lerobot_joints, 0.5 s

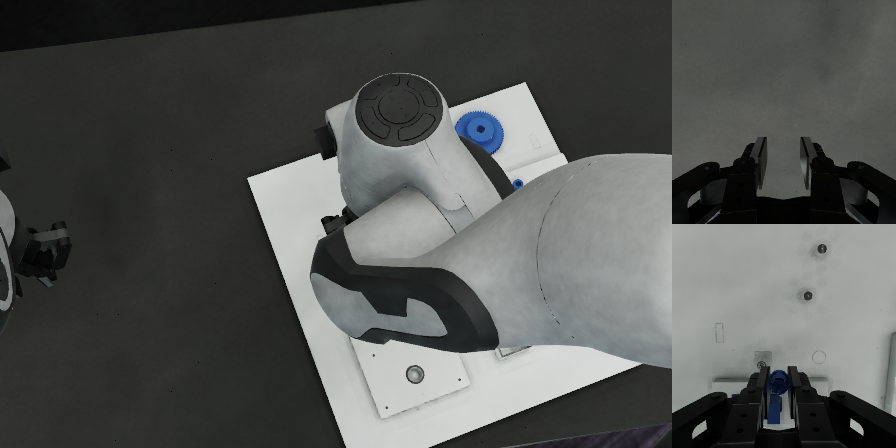R joints 15 13 5 -142 -3 155 -32, 452 -75 74, 3 0 -100, 18 -98 0, 13. L joints 14 -10 -9 -148 -2 139 -48, 430 290 181, 0 0 -100, 18 -98 0, 26. Camera 157 26 1007, 31 -6 -95, -18 -98 0
{"right_j1.pos": 15.4, "right_j2.pos": 12.5, "right_j3.pos": 5.1, "right_j4.pos": -141.7, "right_j5.pos": -3.5, "right_j6.pos": 155.4, "right_j7.pos": -31.6, "right_grip.pos": 16, "left_j1.pos": 14.3, "left_j2.pos": -9.8, "left_j3.pos": -9.1, "left_j4.pos": -148.3, "left_j5.pos": -2.3, "left_j6.pos": 138.5, "left_j7.pos": -48.2, "left_grip.pos": 30}

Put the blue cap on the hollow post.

{"right_j1.pos": 15.8, "right_j2.pos": 13.6, "right_j3.pos": 5.5, "right_j4.pos": -140.8, "right_j5.pos": -3.2, "right_j6.pos": 154.5, "right_j7.pos": -31.0, "right_grip.pos": 0, "left_j1.pos": 14.3, "left_j2.pos": -9.8, "left_j3.pos": -9.1, "left_j4.pos": -148.3, "left_j5.pos": -2.3, "left_j6.pos": 138.5, "left_j7.pos": -48.2, "left_grip.pos": 31}
